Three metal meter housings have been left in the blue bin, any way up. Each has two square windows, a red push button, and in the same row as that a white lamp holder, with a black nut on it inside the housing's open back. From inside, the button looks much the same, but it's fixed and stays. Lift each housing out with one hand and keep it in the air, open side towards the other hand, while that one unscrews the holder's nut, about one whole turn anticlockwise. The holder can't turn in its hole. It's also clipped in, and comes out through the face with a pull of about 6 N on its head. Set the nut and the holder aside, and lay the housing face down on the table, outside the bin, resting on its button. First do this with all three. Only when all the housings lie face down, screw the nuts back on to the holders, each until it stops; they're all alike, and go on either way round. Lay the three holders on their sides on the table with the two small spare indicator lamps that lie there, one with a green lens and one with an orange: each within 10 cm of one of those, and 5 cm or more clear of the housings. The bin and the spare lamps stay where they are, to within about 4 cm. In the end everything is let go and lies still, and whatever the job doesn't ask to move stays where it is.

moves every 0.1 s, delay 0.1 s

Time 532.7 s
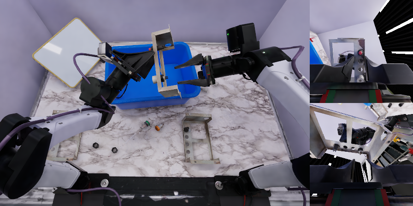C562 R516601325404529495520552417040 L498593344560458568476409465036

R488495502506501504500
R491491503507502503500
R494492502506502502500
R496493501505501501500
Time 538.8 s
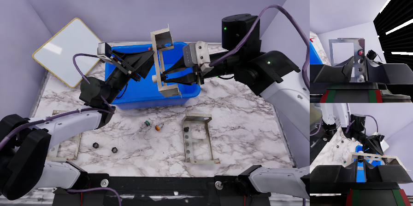C562 R507595321403525495483453587020 L498593344559458569476409465036

R502498498504499501490
R502499498
R501499498
R501499498
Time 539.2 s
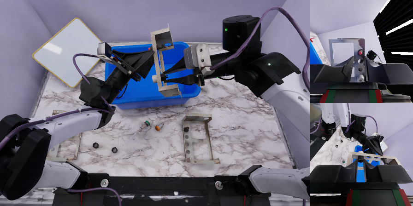C562 R507595321403525495483450585020 L498593344560458569476409465037

hold
hold
R500499499499500500519
R500499499499500500519
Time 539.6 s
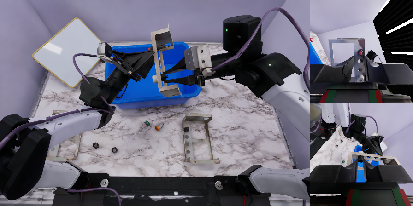C562 R507594321403525495483450585020 L498593344560458568476409465036

R500500500499500500518
R500504501 L498498500
R499510504496501498500 L498495499
R498511505495501498500 L498494499
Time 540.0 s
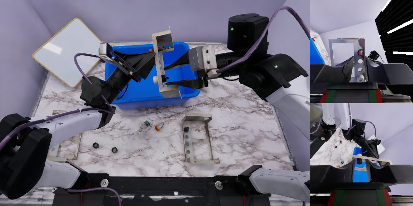C562 R508591319403523495483446583038 L499595344561460568478409466036

R498511505495501498500 L498494498
R507509505496501498500 L498494499
R516504504497501498500 L498494499
R516500501483504498500 L498494499
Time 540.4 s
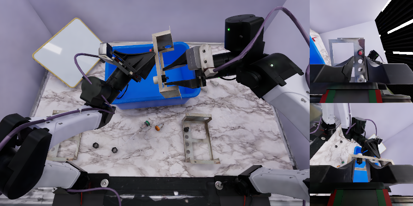C562 R508594321403524495483449584038 L499595344561460568478409466036

R511498499470507497500 L498495499
R504495496453510497500 L498495499
R501495496440513496500 L498495499
R501497497433515495500 L498495499
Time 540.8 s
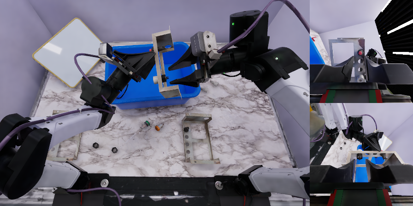C562 R511593322403524495490479597038 L499595344561460569477409466036

R502496498431516495500 L498496499
R502495498430516495500 L499496499
R503494497431516495500 L499497499
R502494498431516495500 L500498499
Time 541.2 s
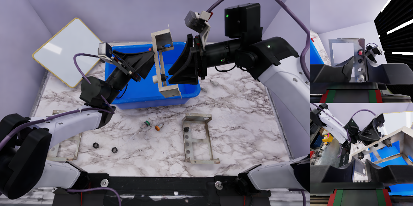C562 R511594325403524495506541591038 L498594344560459568477409466036

R502493498431516495500 L500498499
R502493498431516495500
R502493499432517495500
R502493499432517496500
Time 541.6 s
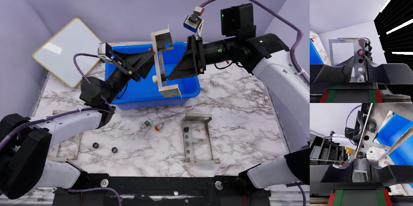C562 R511595326403524496520586546038 L498594344560459568477409466036

R502495499432517496500
R502501499431516496500
R502501500432516496500
R502499499435516496500
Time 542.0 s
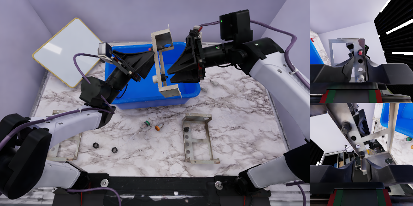C562 R512598327403525496525595481038 L498594344560459568477409466037

R502497498438516496500
R503493495447514497500
R504490493455512498500
R504488494467510500500
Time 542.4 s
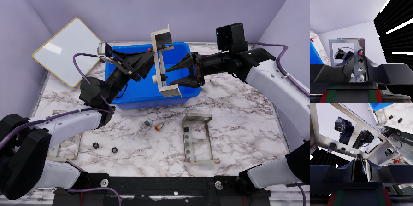C562 R512601327404526495522568430038 L498593344560458568477409465037

R504490495474508500500
R501492496484505501500
R499493497491503501500
R496495496496501501500
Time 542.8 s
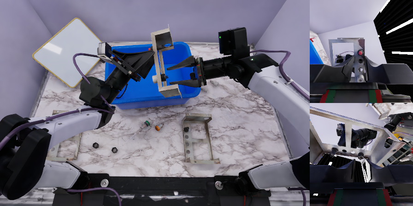C562 R512600326403525496517551416038 L498593344560458568477409465037

R494496495
R491498494
R488500493
R487501493
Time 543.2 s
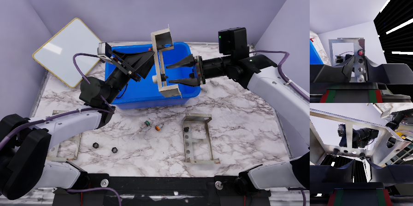C562 R510600326403524496516549415038 L498593344560458568477409465037

R488502495
R492502497
R495502498
R496502498
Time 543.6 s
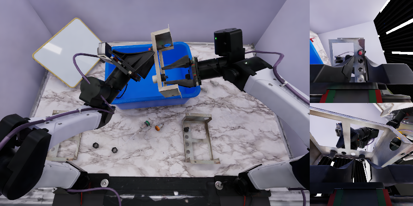C562 R508600326403523495516550415038 L498593344560458568477409465037

R497503497
R497503497
R498502497
R499499498
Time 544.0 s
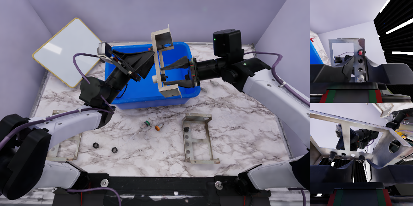C562 R507601326403525496516549414038 L498593344560458568477409465037

R500497498
R501496498
R501497498
hold
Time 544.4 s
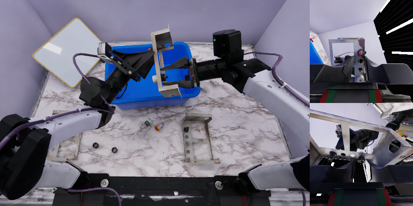C562 R507600325403525497516550415038 L498593344560458568477409465037

hold
hold
hold
R500502500499499500463
R501504499498499499462
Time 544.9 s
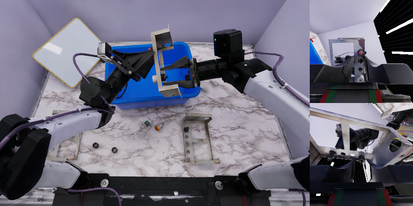C562 R507600325403525497516550415025 L498593344560458568477409465037

R501504499498499499475
R501503500498499499481
R501503500498499499481
R501503500498499499481
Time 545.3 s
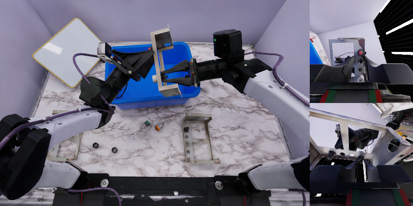C562 R507600325403525496516549415020 L498593344560458568476409465037

R501503500511496500490
R501502500524493502490
R501501502541489503490
R501500504552486505490 L498499501
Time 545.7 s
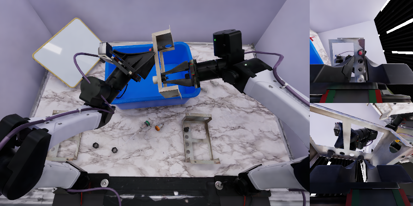C562 R507601325403525496519562424020 L499594343562459567477409466037

R501499505558484505490 L498499502
R501499505560484505490
R501498505560484505490
R501498504560484506490
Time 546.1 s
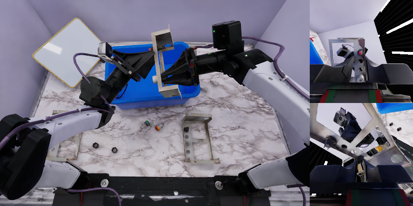C562 R507599326403525496525592469020 L498594344561459568477409466037

R501497504560484506490
R501497503560484506490
R501496503561484505490
R501496503561484505490
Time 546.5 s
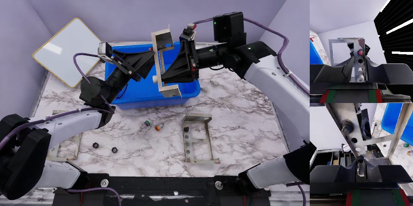C562 R507597326403524495522594525020 L498593344561459568477409466037

R501495503561484505490
R501495503561484506490
R501494501561484506490
R501494500562485506490
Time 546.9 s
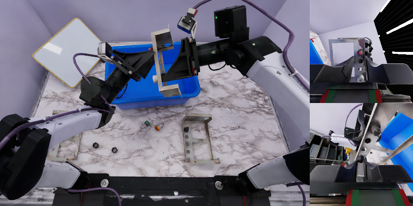C562 R507596325403524493512568572020 L498594344560459569477409465037

R501493499563485506490
R502493499563485506490
R502494498563485506490
R502496497562485506490 L501502499
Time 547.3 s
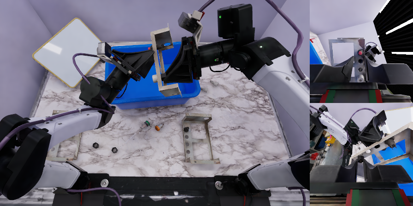C562 R507595323403524493498518598020 L498593344559458568476410465037

R502497497560485505490 L501503499
R501497496558485505490 L501503500
R501498497551487505490 L500502501
R500498496544488505490 L500502501
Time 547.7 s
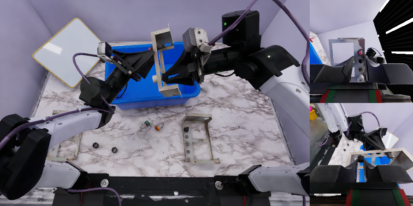C562 R508595321403525494485466593020 L498593344560458568476410465037

R500498497535490504490 L500502501
R499498498527492503490 L500502501
R500497498518494502490 L500502501
R503497498512496502490 L500502501
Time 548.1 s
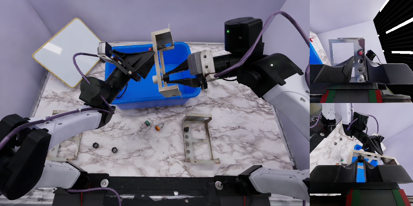C562 R509596321404526494479441578020 L498593344560458568476410465037

R505496499507497501490 L500502501
R508496498504498501490 L500502501
R508496498 L500502501
R507495498 L500502501
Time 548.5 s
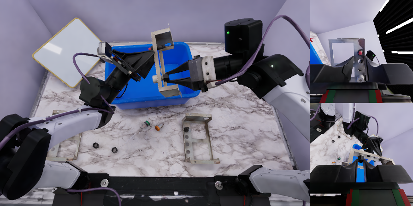C562 R509596321404526494478436574020 L498593344560458568476410465037

R505495497
R504496497
R503496497
R503496497
